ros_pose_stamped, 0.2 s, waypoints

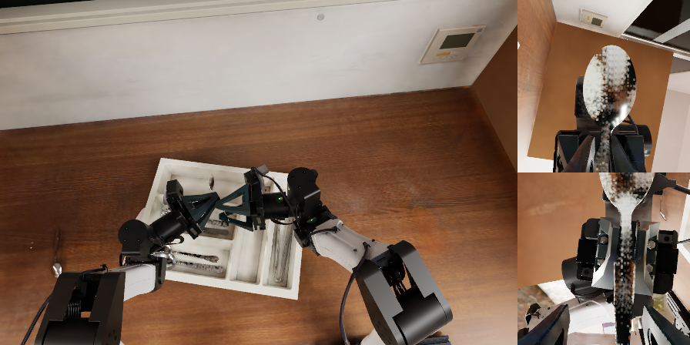R 325 47 217, 2 100 -5, -16 -4 -99, 48. L 365 67 198, 46 -89 8, 21 19 96, 10. Camera 59 -16 917, 45 -3 -89, -10 -99 -2
right_pose: {position: {x: 0.3251, y: 0.0469, z: 0.2168}, orientation: {x: -0.720, y: 0.064, z: 0.047, w: 0.689}}
right_gripper: {position: 0.0479}
left_pose: {position: {x: 0.3647, y: 0.0671, z: 0.1975}, orientation: {x: 0.632, y: 0.250, z: 0.073, w: 0.730}}
left_gripper: {position: 0.0103}

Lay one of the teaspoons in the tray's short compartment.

right_pose: {position: {x: 0.3272, y: 0.0573, z: 0.2090}, orientation: {x: -0.724, y: 0.075, z: 0.050, w: 0.684}}
right_gripper: {position: 0.0478}
left_pose: {position: {x: 0.3647, y: 0.0671, z: 0.1974}, orientation: {x: 0.631, y: 0.249, z: 0.073, w: 0.731}}
left_gripper: {position: 0.0000}
